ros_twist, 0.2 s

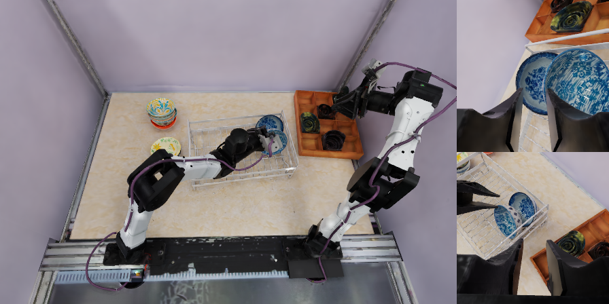R 383 -364 338, 59 74 -32, 78 -63 -2, 30. L 393 -160 176, 61 -78 -10, -63 -41 -65, 25. Camera -137 7 924, 51 -3 -86, -3 -100 2

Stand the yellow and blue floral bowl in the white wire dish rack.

right_twist: {linear: {x: 0.000, y: 0.000, z: 0.000}, angular: {x: 0.00, y: 0.00, z: 0.00}}
right_gripper: {position: 0.030}
left_twist: {linear: {x: 0.038, y: 0.167, z: 0.046}, angular: {x: -0.28, y: 0.55, z: 0.45}}
left_gripper: {position: 0.025}
